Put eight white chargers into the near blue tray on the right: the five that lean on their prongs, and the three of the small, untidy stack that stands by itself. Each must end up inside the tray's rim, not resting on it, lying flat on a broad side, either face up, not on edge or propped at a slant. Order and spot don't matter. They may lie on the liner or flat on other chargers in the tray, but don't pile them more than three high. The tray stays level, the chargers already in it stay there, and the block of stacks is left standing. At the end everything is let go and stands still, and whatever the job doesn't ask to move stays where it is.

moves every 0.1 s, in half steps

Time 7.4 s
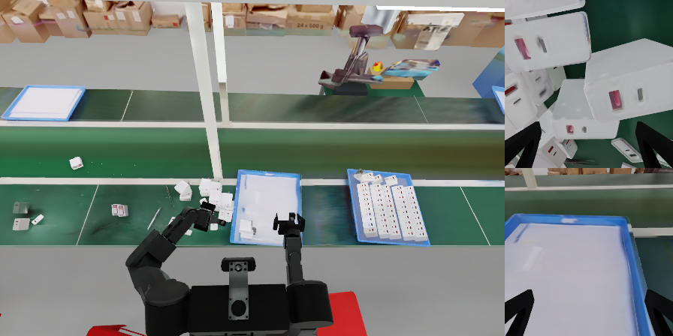C555 R548806395498533595600502502099e561807274 L449820397497589546470543415085e393773329

L504516504
L504516504
L503514503
L504512504499500499476
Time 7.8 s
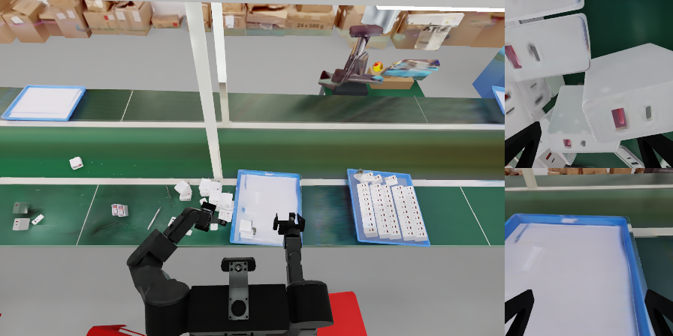C555 R548806395498533595600502502099e561807274 L449823398497589545470543415080e394773330

L504512507499500499476
L504510507500500500488
L503506503
L501504499
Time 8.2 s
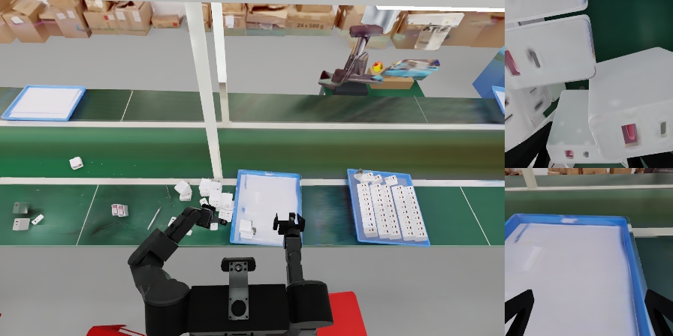C555 R548806395498533595600502502099e561807274 L450824400498589545470543415061e394773331

hold
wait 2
L501502499499502501495
L501502499499500501495
L500500500500500500495
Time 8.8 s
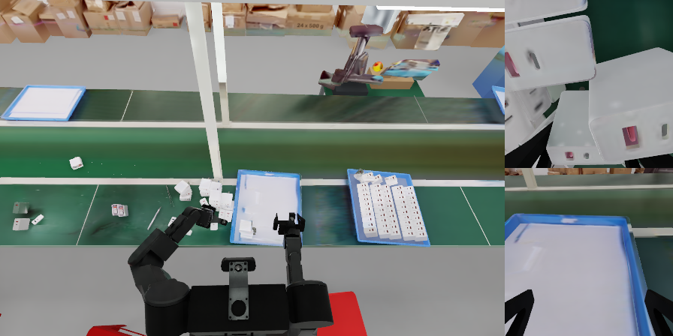C555 R548806395498533595600502502099e561807274 L450824400497589545470543415056e394773331

L503502497499500499495
L500502497500500500495
L501502499500500500495
L498488493500500500508
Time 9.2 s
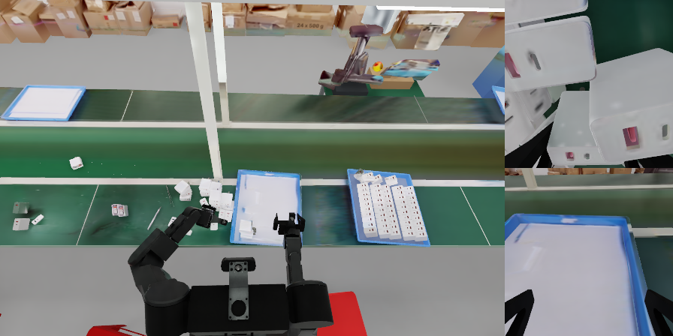C555 R548806395498533595600502502099e561807274 L450824400497589545470542414055e394773331

L498476490
L494446475
L488418463
L486398456501498499500
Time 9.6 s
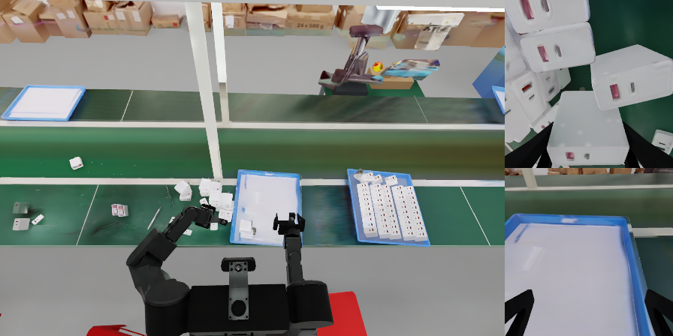C555 R548806395498533595600502502099e561807274 L451815395498590544470541414055e393772330

L485398449494494500500
L506406467490488502500e453384552
L522406488484482502500e457304597
L526430516487488510500
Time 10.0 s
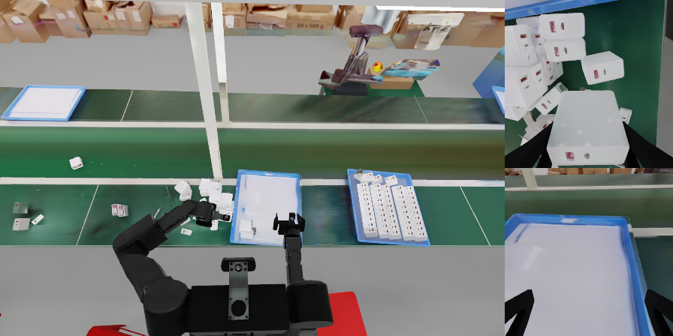C555 R548806395498533595600502502099e561807274 L454798386497596529481528406055e386752339

L540472530490486507500
L564510517479484499500e562450565
L566516527483486500500e568460559
L555500550494482497500
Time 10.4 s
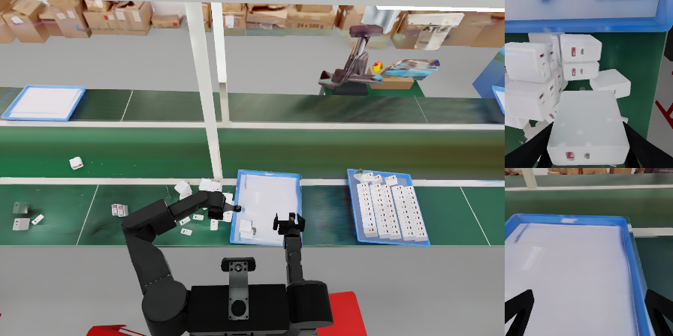C555 R548806395498533595600502502099e561807274 L466794392493598520492519402055e397739353

L553510546490478493500
L536512526491486495500e542476529
L539516529494486492500e540470527
L540514536497484492500
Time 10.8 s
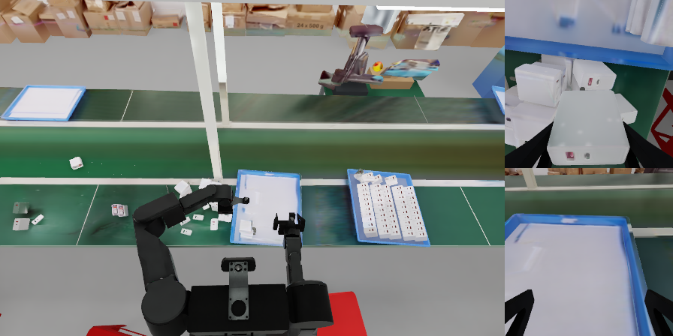C555 R548806395498533595600502502099e561807274 L475797398497599514505514401055e407736359

L555520541495480487500
L543516522496488490500e541486520
L542518523497488486500e534486516
L537522533501486487500
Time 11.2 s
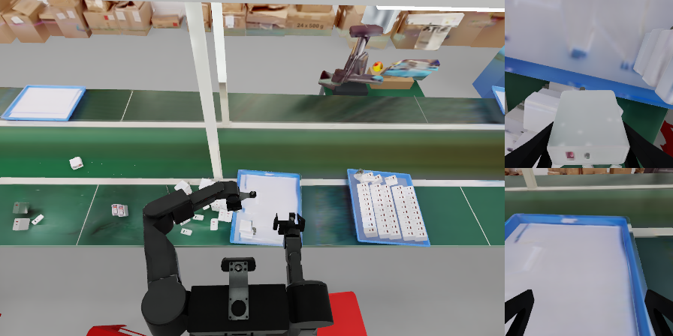C555 R548806395498533595600502502099e561807274 L485801404506599512516511402055e415736362

L549522536500484483500
L559524528500486477500
L560536527501484473500
L538538515500486480500
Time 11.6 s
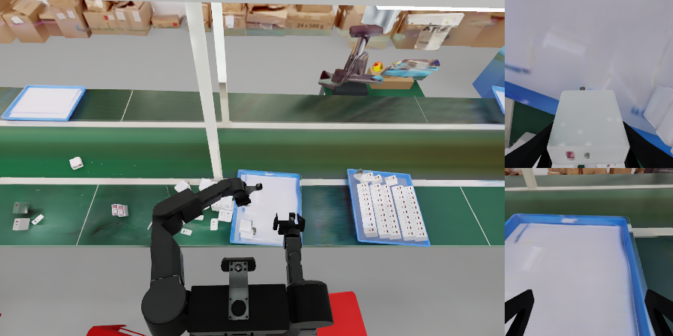C555 R548806395498533595600502502099e561807274 L497802411520597516525511404055e422738364

L541536512500488477500
L554532522502488469500
L538528512500490480500
L538534509500490480500
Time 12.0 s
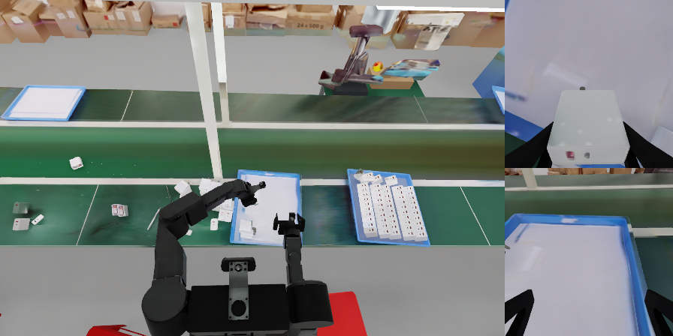C555 R548806395498533595600502502099e561807274 L507807415537591521534508406055e427745363

L551534519504490467500
L561542517502488466500
L561548511501490467500
L535536504498494482500
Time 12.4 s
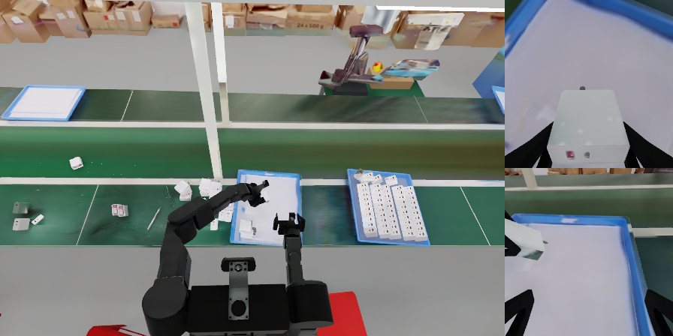C555 R548806395498533595600502502099e561807274 L519812420556579527541502409055e434751362

L531536505497494494500
L546534513498496496500
L567542509496498496500
L545532499
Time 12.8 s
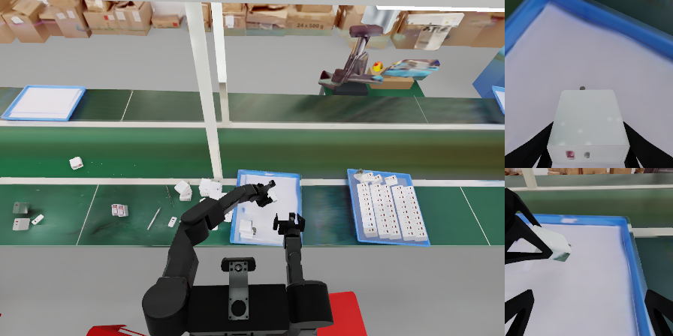C555 R548806395498533595600502502099e561807274 L529816422559576528542501409055e445752362

L527536501
L517544505
L518548504497496503500
L511540488
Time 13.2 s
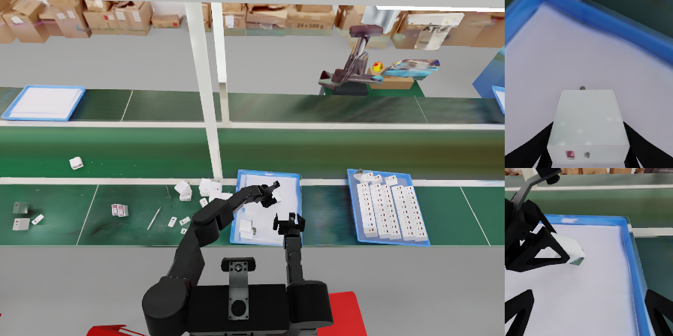C555 R548806395498533595600502502099e561807274 L535821424559576529543500410055e456752362

L488538486
L478540485
L476536488
L477532492
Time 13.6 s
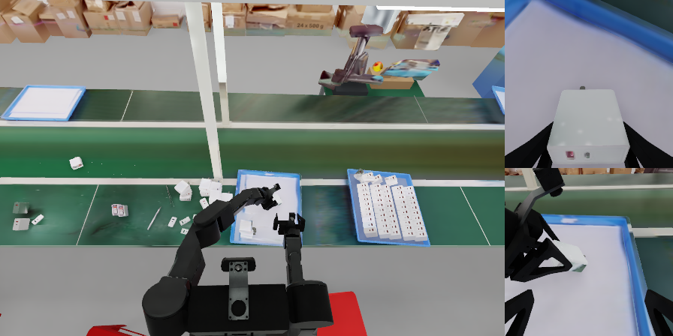C555 R548806395498533595600502502099e561807274 L535824422560575528543500410055e457753361

L479532491
L476536491
L477540486
L474544486496498504500
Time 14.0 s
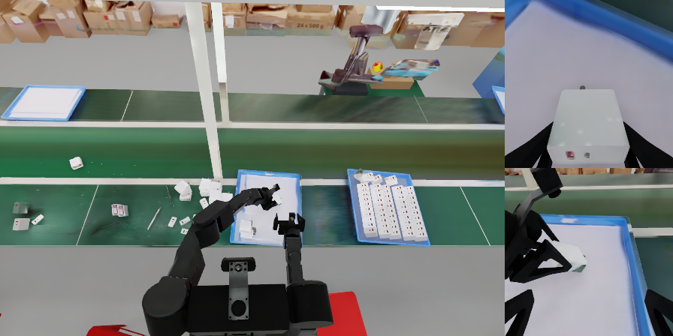C555 R548806395498533595600502502099e561807274 L535824422561574528542500409055e456754361

L476544485496498504500
L477542486496498504527
L478540485494498506527
L481532488496498504516
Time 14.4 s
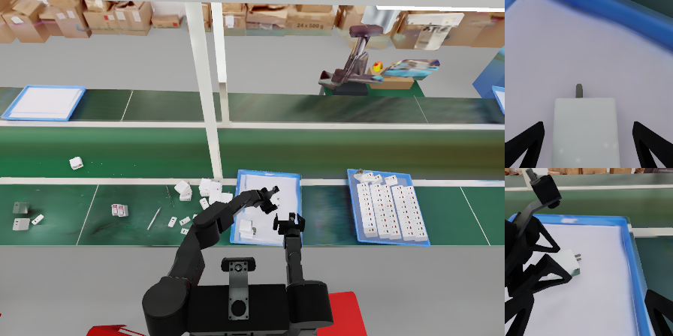C555 R548806395498533595600502502099e561807274 L534827421560575528542500409080e456755360

L486518495
L486518495
L487518496
L493512496
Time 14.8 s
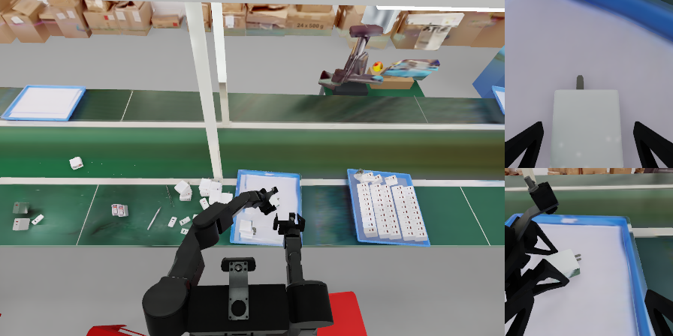C555 R548806395498533595600502502099e561807274 L533829420559576527542500409081e456756360

L496504499
L497502500
hold
hold
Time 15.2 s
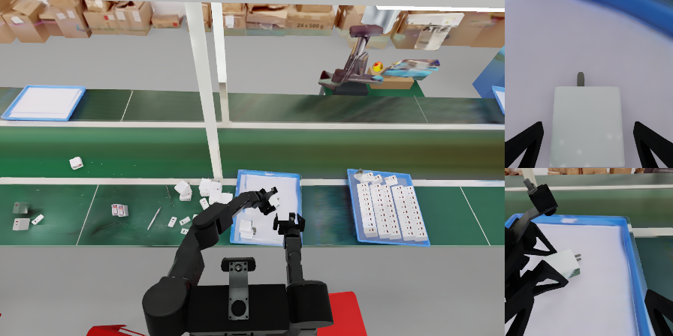C555 R548806395498533595600502502099e561807274 L532829420559576527543500410081e456756360

hold
L499488499
L496474499
L492438506
L492408514
